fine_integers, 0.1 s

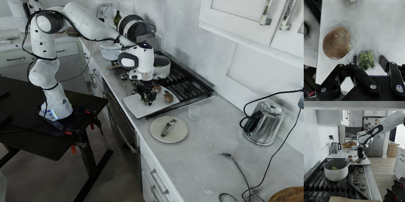R 598 82 60, 0 0 -100, 90 -44 0, 54. Camera 905 -755 744, -25 76 -61, 95 31 0
59821,8182,6005,-26681,-16549,13,5426

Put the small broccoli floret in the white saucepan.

59595,8341,6400,-26650,-16542,-26,5353
